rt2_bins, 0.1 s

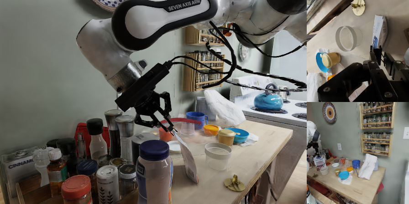R 407 396 181, -29 -55 -78, 36 69 -62, 19. Camera 52 770 368, 73 -65 -21, -67 -74 -1

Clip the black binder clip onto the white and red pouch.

0 128 128 128 128 128 128 255
